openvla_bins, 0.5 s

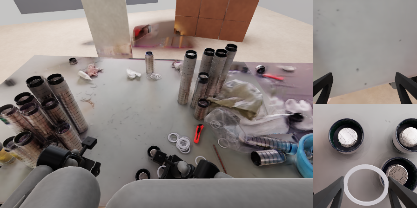R 31 294 667, -52 41 75, 39 -66 64, 56. L -277 268 632, 7 50 86, 95 22 -21, 84. Base. Camera 771, 0 -69 -72

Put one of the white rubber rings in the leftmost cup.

92 135 125 136 117 143 145 128 128 128 128 128 128 237 128 128 128
